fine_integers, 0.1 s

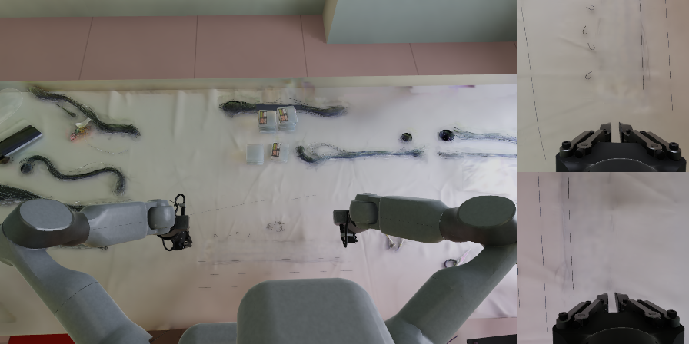R 381 -309 51, 0 -1 -100, 100 0 0, 12. L 371 226 53, -2 -21 -98, -100 1 2, 13. Camera 58 22 1312, 42 -3 -91, -3 -100 2
38134,-30888,5099,22193,22212,-91,1230,37129,22649,5350,20931,-21128,2014,1265

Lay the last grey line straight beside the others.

44724,-29188,5513,21893,22507,36,1299,42609,27133,6122,21060,-21141,2153,1300
